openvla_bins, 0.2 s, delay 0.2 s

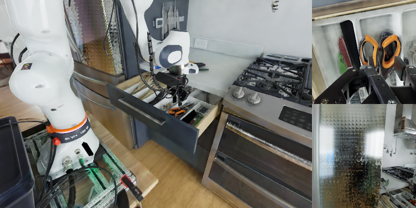R 113 -9 802, 5 82 57, -62 -42 66, 37. Camera 426, -2 -81 -58

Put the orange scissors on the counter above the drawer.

128 131 130 128 128 130 108
